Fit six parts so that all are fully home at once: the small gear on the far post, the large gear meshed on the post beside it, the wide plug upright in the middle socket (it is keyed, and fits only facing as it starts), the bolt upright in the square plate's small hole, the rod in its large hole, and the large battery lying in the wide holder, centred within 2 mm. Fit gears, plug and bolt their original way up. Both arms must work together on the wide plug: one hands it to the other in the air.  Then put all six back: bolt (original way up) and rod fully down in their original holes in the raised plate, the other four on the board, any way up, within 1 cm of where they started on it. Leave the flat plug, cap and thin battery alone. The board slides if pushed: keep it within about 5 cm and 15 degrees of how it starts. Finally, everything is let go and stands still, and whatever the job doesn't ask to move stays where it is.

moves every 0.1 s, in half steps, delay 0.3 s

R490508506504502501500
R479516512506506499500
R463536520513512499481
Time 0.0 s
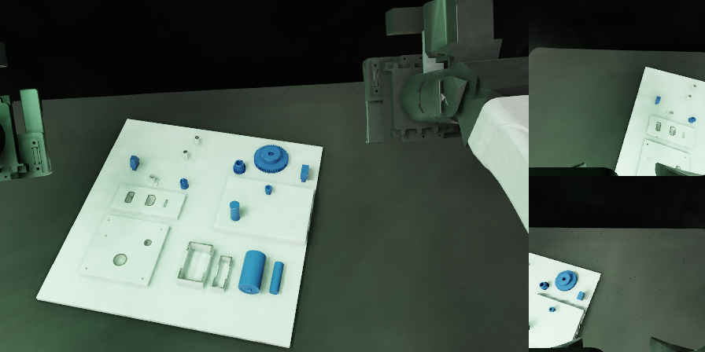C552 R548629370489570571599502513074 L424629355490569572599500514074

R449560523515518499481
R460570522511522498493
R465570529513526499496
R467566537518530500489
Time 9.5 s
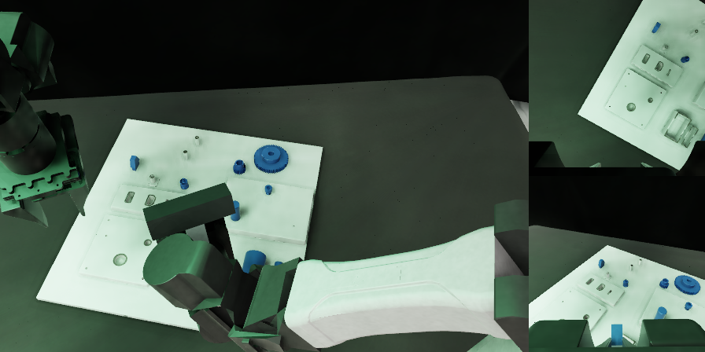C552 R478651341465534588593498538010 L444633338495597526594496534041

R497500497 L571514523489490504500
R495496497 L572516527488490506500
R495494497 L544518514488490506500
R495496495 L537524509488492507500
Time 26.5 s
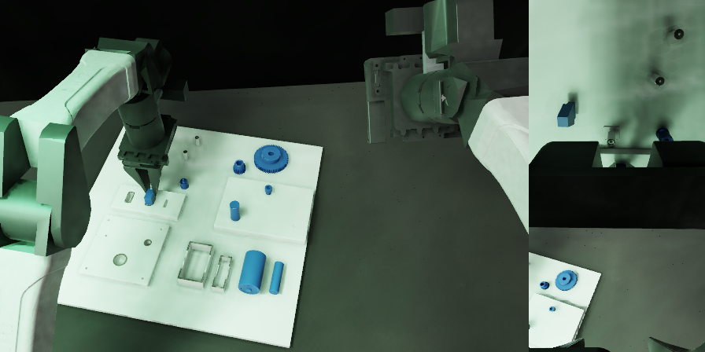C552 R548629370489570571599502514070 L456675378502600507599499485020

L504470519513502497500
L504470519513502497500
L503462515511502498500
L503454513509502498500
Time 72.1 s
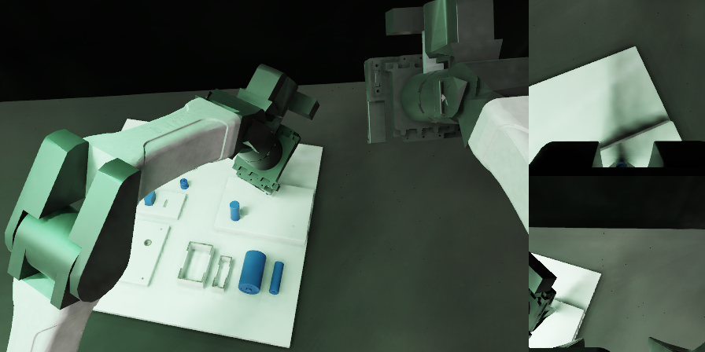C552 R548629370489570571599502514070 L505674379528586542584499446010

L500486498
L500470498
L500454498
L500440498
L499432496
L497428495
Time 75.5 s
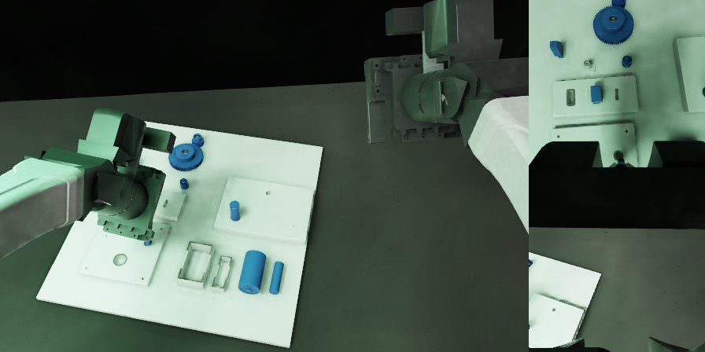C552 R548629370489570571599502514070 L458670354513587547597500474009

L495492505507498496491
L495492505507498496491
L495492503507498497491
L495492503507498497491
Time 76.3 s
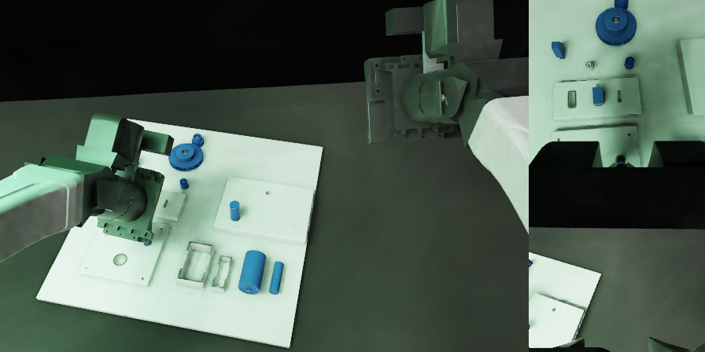C552 R548629370489570571599502514070 L457671355513586549597500475009

L504494501
hold
hold
hold
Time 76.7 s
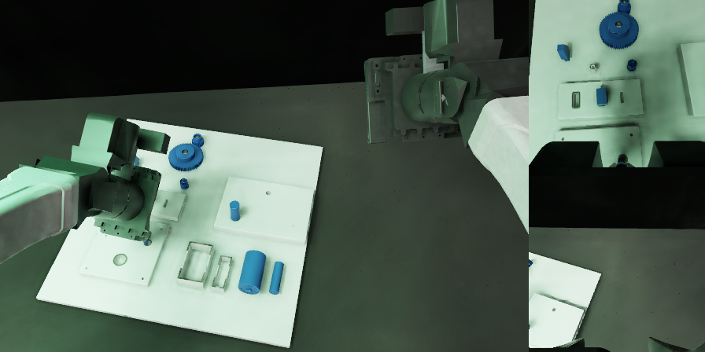C552 R548629370489570571599502514070 L457670355513585551597500476009

L502500499
L503502497499496498491
L503504497
L501506496497498497491
L501512494494498499491
L501518494494498501491
L499518494494498501491
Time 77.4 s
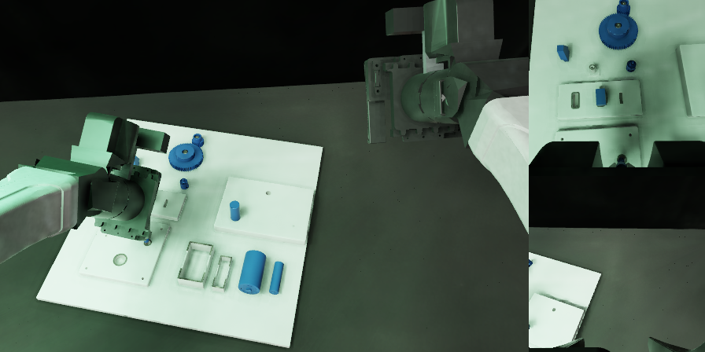C552 R548629370489570571599502514070 L457670355513585551597499476009

L499518494494498501491
L499518494494498501491
L499518494494498501491
L499518494494498501491
L499518496494498501491
L499514496
L499508498
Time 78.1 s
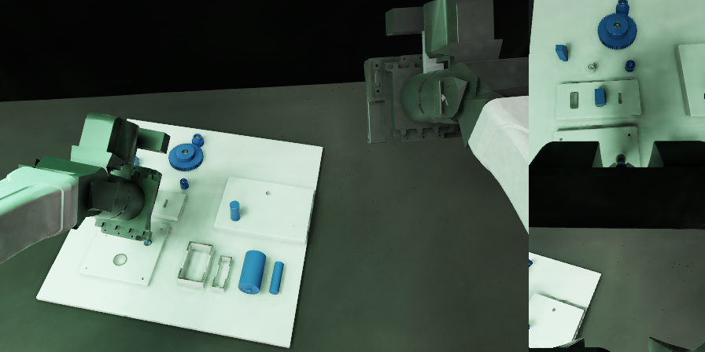C552 R548629370489570571599502514070 L457670355514585551597499476009

L499506498
L499506498
L499506498
L499506498
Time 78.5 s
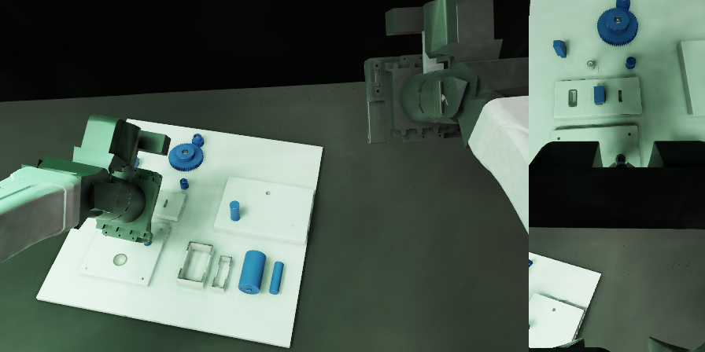C552 R548629370489570571599502514070 L457671354514586550597498476009

L501502506502500500491
L501498515506500501491
L499496520508498500491
L500494525510498500491
L500492525510498500491
L500484527514498501491
L501484523512500501491
L500486518510500500491
L500490510506500499491
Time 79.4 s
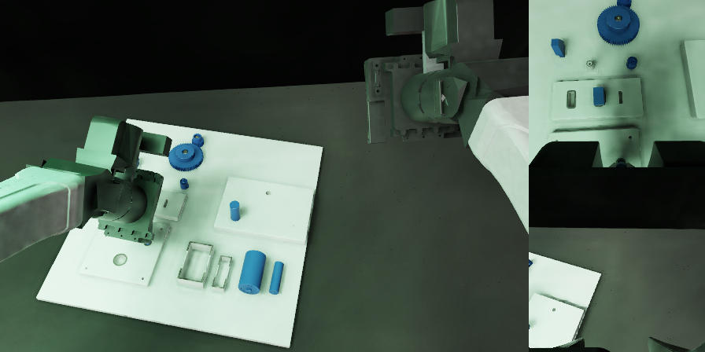C552 R548629370489570571599502514070 L458673355513586549597498477009

L499494506504500501491
L498498500502500500491
L499500496500502502491
L499498496
L497500493498502501491
L496504491496502501491
L497504493
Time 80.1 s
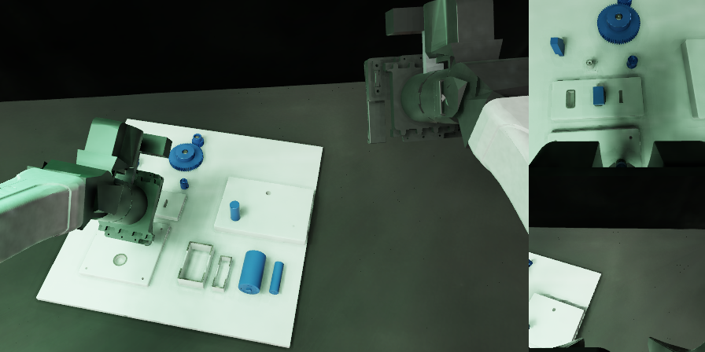C552 R548629370489570571599502514070 L458674355513586549597498477009

L499502498500502502491
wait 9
L501494504502500500491
L502488509504500499491
L502488509504500499520
L502488509504500499520
L502488509504500499518
L502488509
L502488509
L502488509
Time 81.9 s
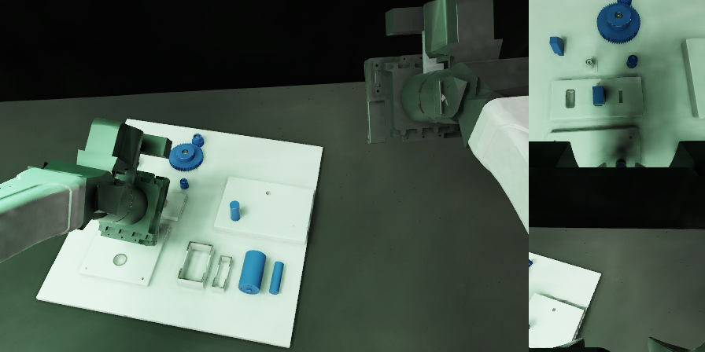C552 R548629370489570571599502514070 L458674355513586549597498477030

L502488509
L502480509
L501470506
L501448504
L500424502502500500500
L513404505500504500500
L525398506500506502500
L550418505493512503500
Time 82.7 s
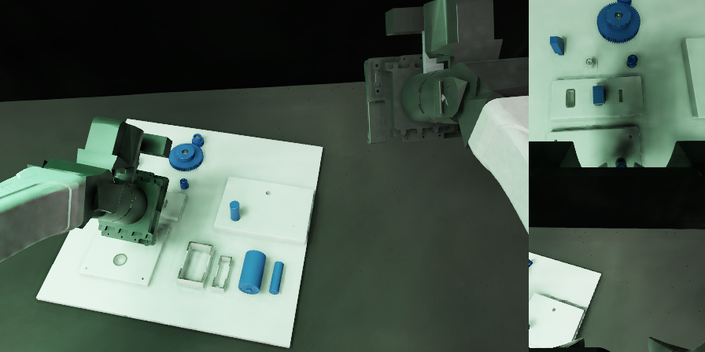C552 R548629370489570571599502514070 L458673355513586549597498477028

L567442501488518506500
L568468497484516507500
L566492497479516510507
L566500497477516509507
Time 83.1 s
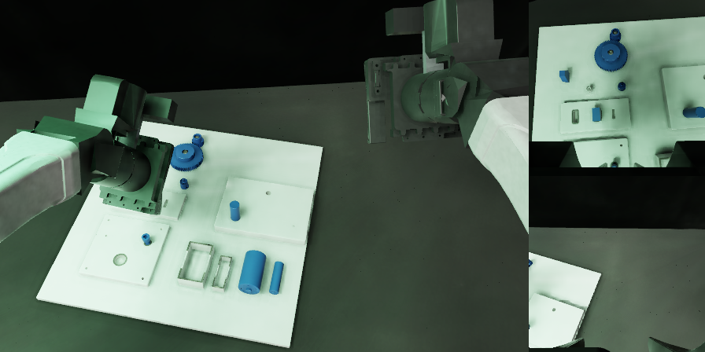C552 R548629370489570571599502514070 L463658360516584551596498473028

L571496504479518510500
L576498509484518509500
L570502506484516509500
L559508501486516509500
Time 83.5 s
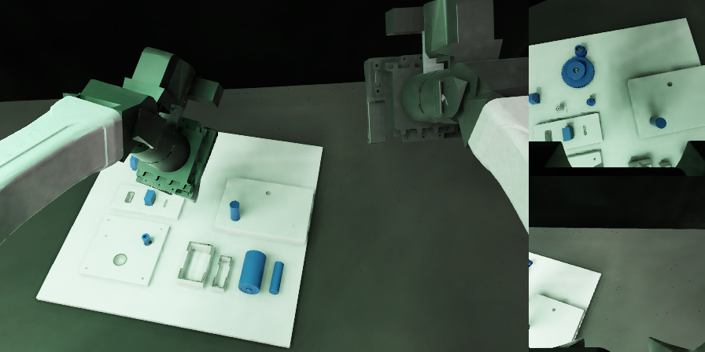C552 R548629370489570571599502514070 L476655363520588544592498462037

L538508494486512509500
L524516493488508507500
L516520493490506506500
L513524495492506506500
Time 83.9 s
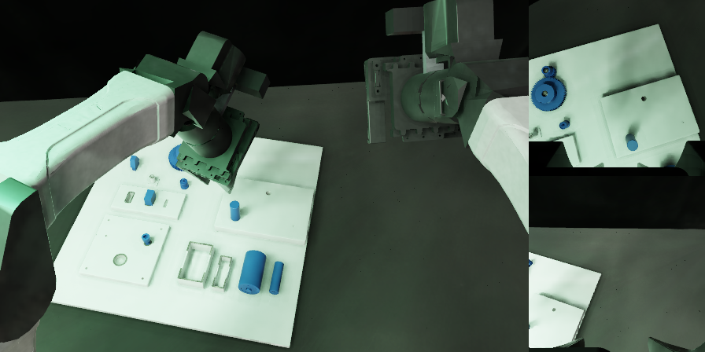C552 R548629370489570571599502514070 L488655366521590538589498454036

L515522495495506505500
L517518498495506503500
L514508501497506503500
L512510503
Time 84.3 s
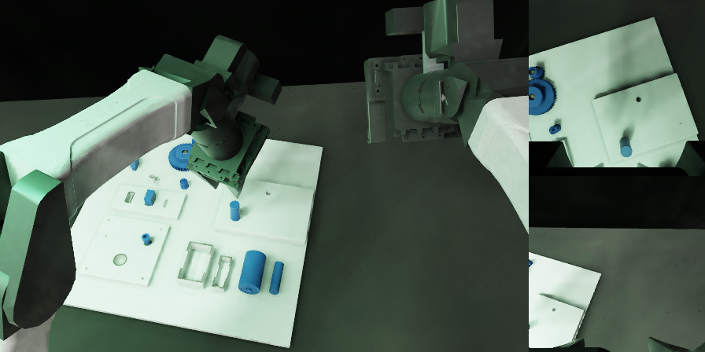C552 R548629370489570571599502514070 L490658366520592534588498452036

L510512502
L508514500
L508516500
L508516500
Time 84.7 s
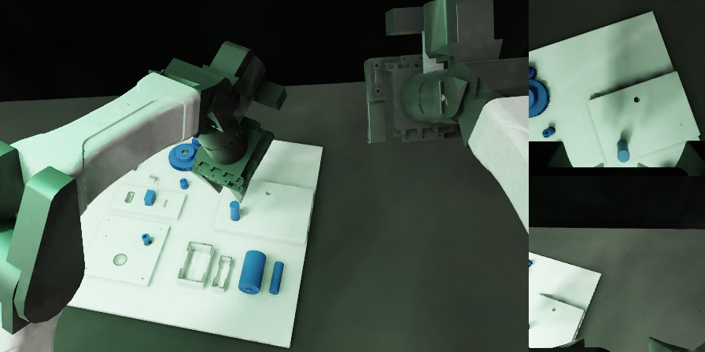C552 R548629370489570571599502514070 L491661366520593532587499451036

L506516499
L507516497
L507516497
L505514497
L501510496
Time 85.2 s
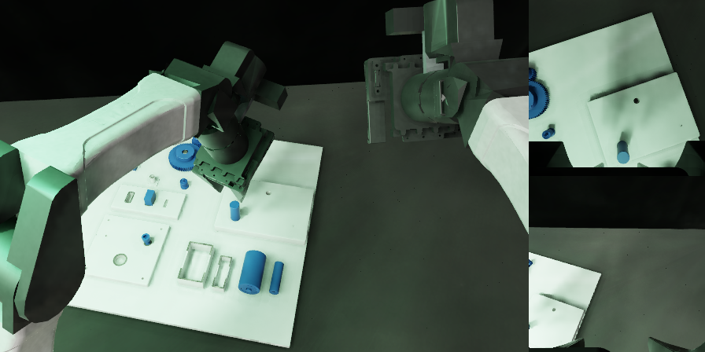C552 R548629370489570571599502514070 L491661367520592533587499451036

L499504498
hold
hold
hold
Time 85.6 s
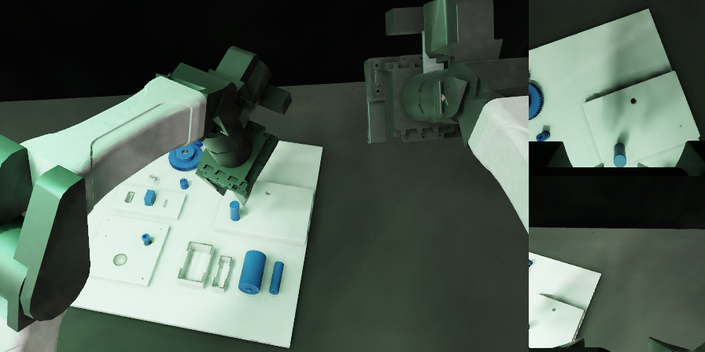C552 R548629370489570571599502514070 L492663366520593532586499450036

L500502500
L500506502
L500516502
L501526502
L501532504
L501532504
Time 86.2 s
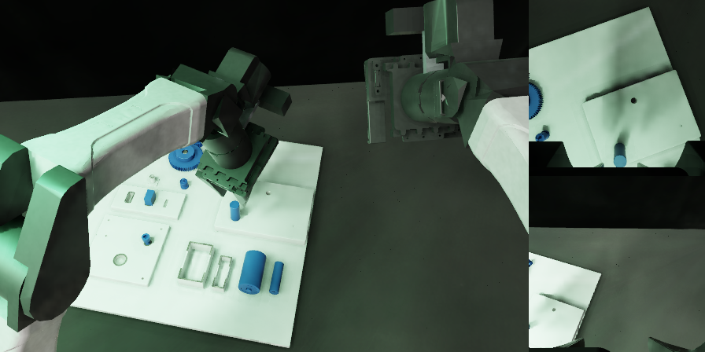C552 R548629370489570571599502514070 L492663366520593532586499450036

L503526507
L503520507
L504518509
L503518507
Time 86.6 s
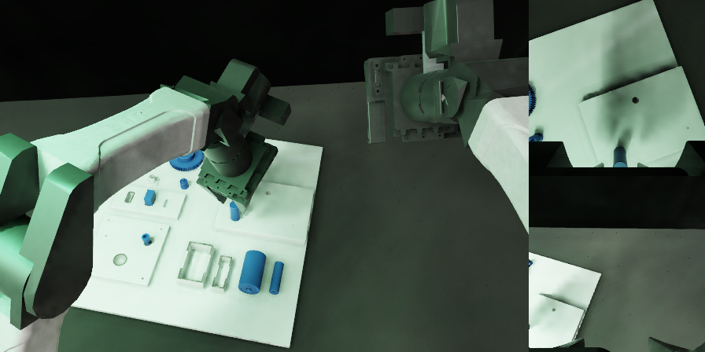C552 R548629370489570571599502514070 L492668366519593531586499450036

L503516507
L501516504
L501514504
L500510502
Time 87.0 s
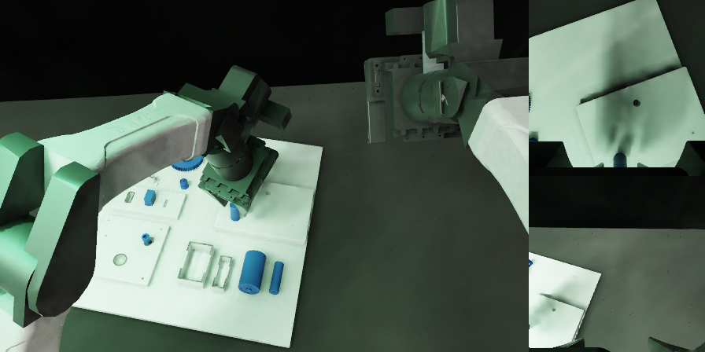C552 R548629370489570571599502514070 L492671366520593531586499450036

L500506502
L500504502
hold
hold
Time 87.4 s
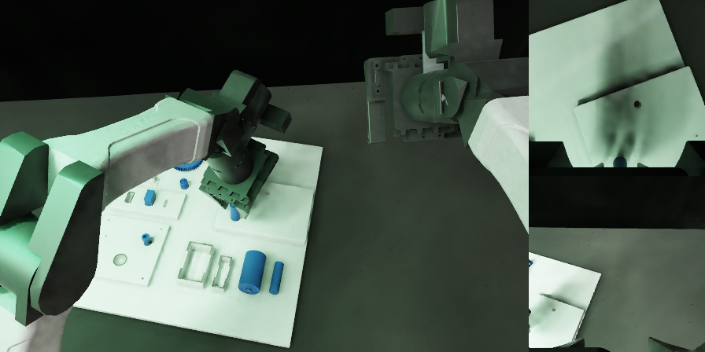C552 R548629370489570571599502514070 L493672367520593532586499449036

hold
hold
hold
L500500500500498500464
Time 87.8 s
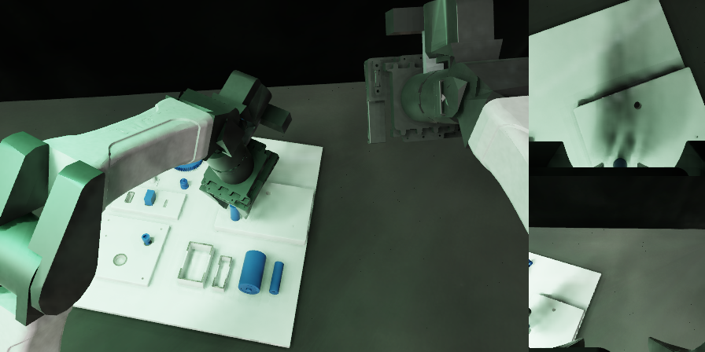C552 R548629370489570571599502514070 L493672367520593532586499449036

L500500500500498500464
L500500500500498500478
L500500500500498500487
L500500500500498500487
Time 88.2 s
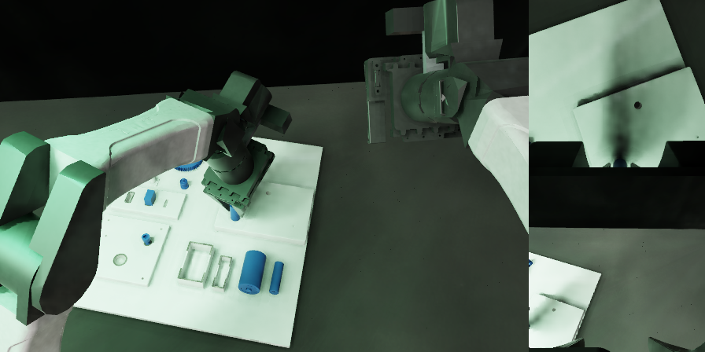C552 R548629370489570571599502514070 L493673367520593532586499450017

L500500500500500500487
L500494500
L500488498
L500472498
L500456500
L500438498
L500422500
L495418497
L487416493500498498490
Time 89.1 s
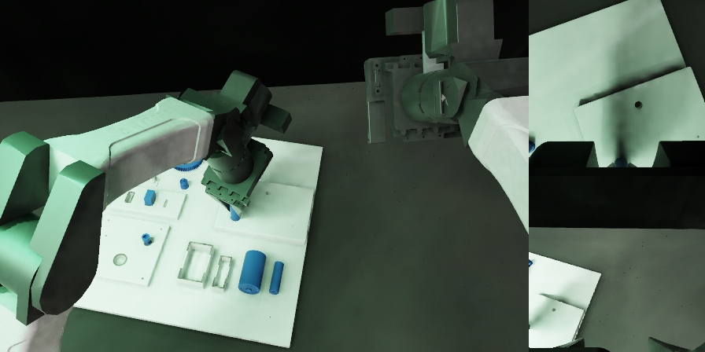C552 R548629370489570571599502514070 L493672367519593532586499450013

L460426478500490498490
L436428467500484498490
L415434460503480497490
L401444459505476497490
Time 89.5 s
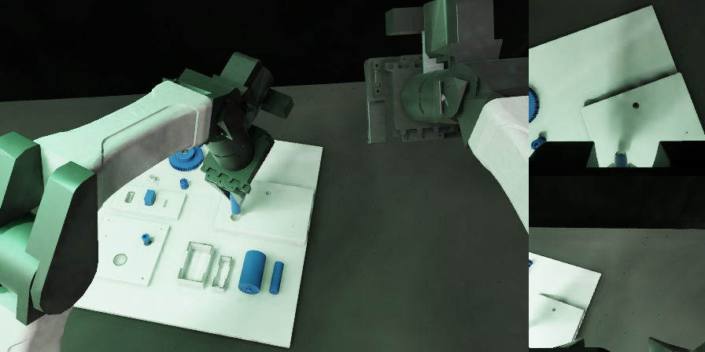C552 R548629370489570571599502514070 L493666367519593531586499450013

L407460460504476499490
L414470464505476497490
L418472471507476496490
L421470476509476496490
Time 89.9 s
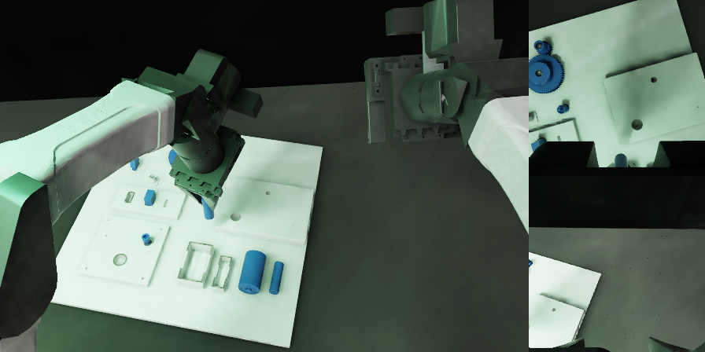C552 R548629370489570571599502514070 L481661361516594531590499457013

L421468480513476495490
L421470478513476495490
L423474478513478497490
L430484482513480497490
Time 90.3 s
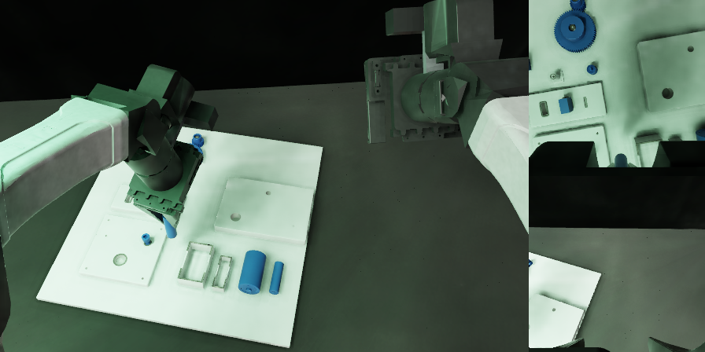C552 R548629370489570571599502514070 L467662354512595529594499467013

L441492488513484497490
L451496491511486496490
L463490500513490497490
L476490507513494497490
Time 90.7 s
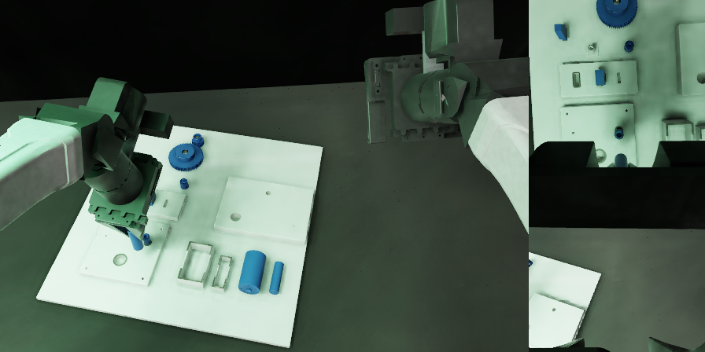C552 R548629370489570571599502514070 L455663349508595532598499478013

L485492511515498499490
L487494513513500499490
L487494511513500499490
L487492513513498499490
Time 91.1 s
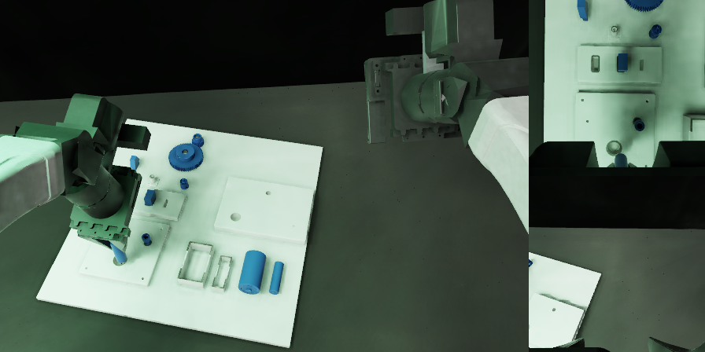C552 R548629370489570571599502514070 L450666346506595532599499484013

L489490512511500498490
L493490513511500498490
L495492513511500498490
L495494511508500500490
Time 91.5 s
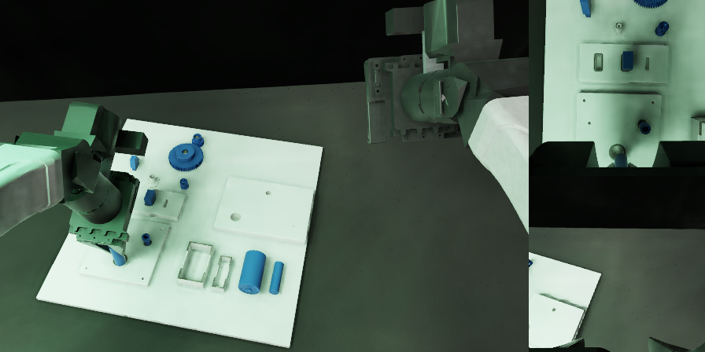C552 R548629370489570571599502514070 L449669347506594533599499485013

L494490509508500500490
L494488509508500500490
L494488507506500499490
L494488507
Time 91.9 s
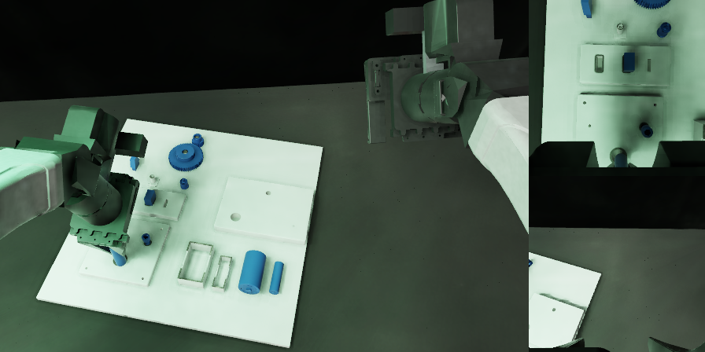C552 R548629370489570571599502514070 L449670347506594534599499485013

L494486507
L494486507
L494486507
L495488505
L499488506
L501488504
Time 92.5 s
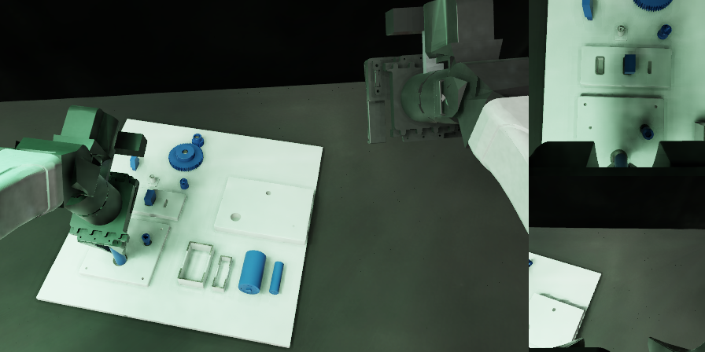C552 R548629370489570571599502514070 L448670348506594535599499485013

L501490502
L501494502
hold
hold
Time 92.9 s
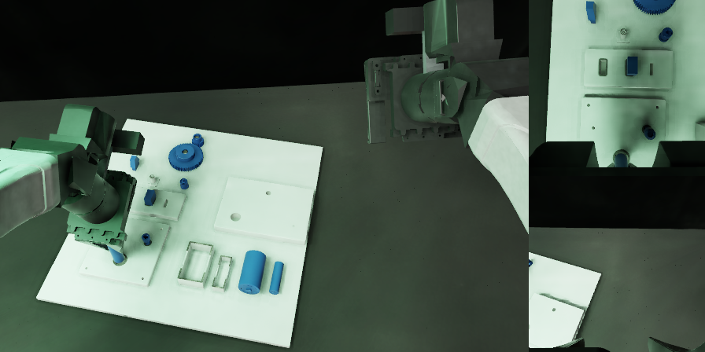C552 R548629370489570571599502514070 L448669348506593536599499485013

hold
L502502500
L500506498496498499490
L501510496
L501516494492498500490
L501516494492498500490
L501516496492498500490
L501516494492498500490
L501516494492498500490
L501516496492498500490
L501516496492498500490
L501514496494498501490
L500506498
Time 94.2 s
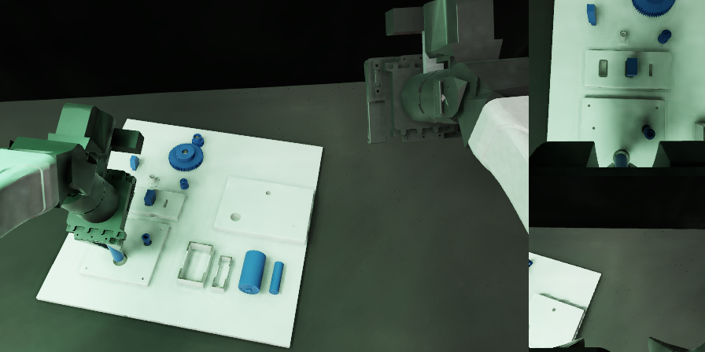C552 R548629370489570571599502514070 L448669348506593537599499485013

L500504498
L500504498
L500504498
L500504498
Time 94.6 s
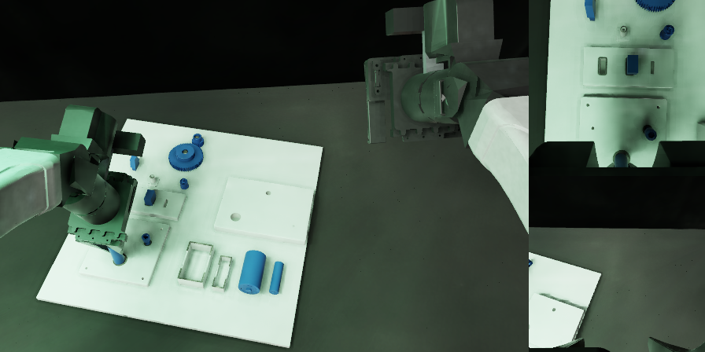C552 R548629370489570571599502514070 L448670348506594535599499485013

L500504498
L500504498
L500504498
L506502508503500497490
L514498518508502492490
L519498525510502490490
L522496530513504487490
L525494533515504487490
L523494534515504487490
L522496530513504489490
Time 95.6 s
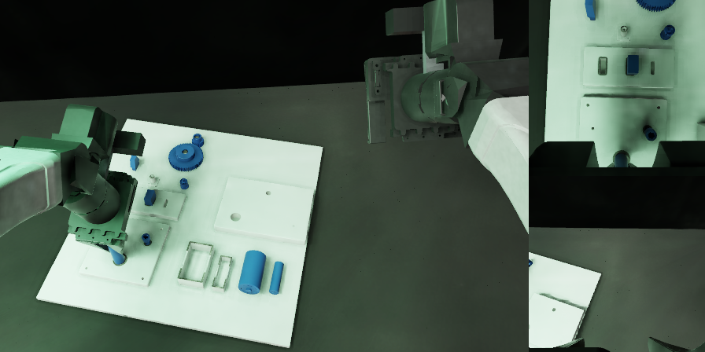C552 R548629370489570571599502514070 L448670348506594535599499485013

L518498527512504491490
L512502517508502494490
L506506508503502497490
L501508502500500498490
L499504498500500500490
L499498498
L498502491500500500490
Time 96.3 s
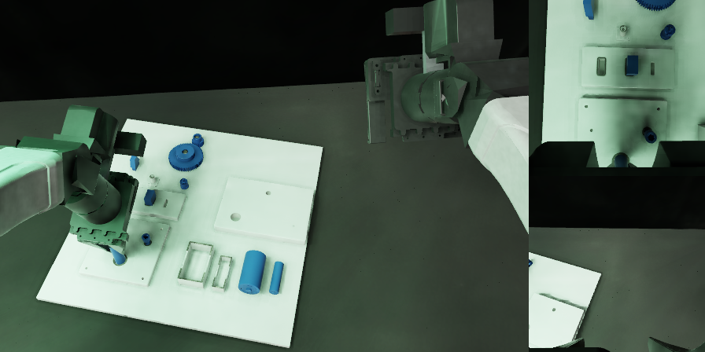C552 R548629370489570571599502514070 L448672348506594534599499485013

L497506487496500501490
L497506487
L499504494500500500490
L500502500
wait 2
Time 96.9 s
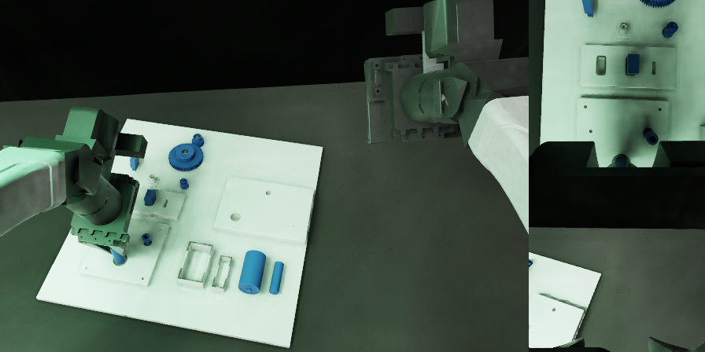C552 R548629370489570571599502514070 L448672348506594533599499485013

hold
hold
hold
L500500500502500500523
L500500500502500500523
L500500498502500500522
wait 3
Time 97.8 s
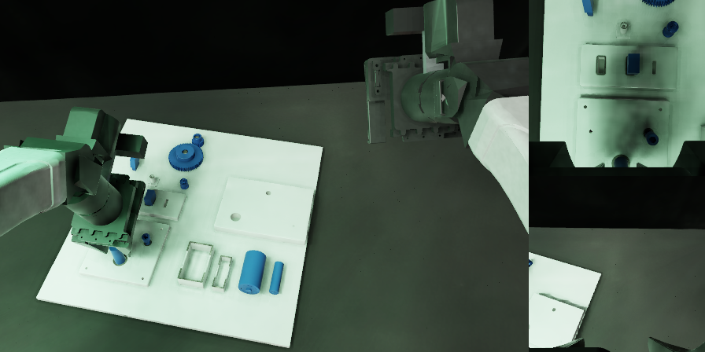C552 R548629370489570571599502514070 L448673348506594533599499485035

hold
L500488502
L500478502
L500454502
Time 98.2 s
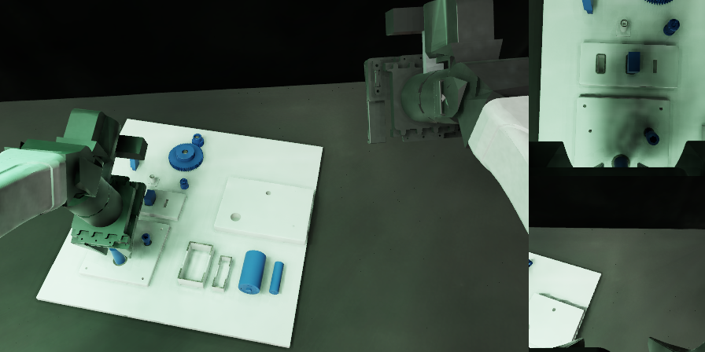C552 R548629370489570571599502514070 L448673348506594533599499486036

L501432502
L503408503
L505394503
L527406492496502499500
L544422479489502502500
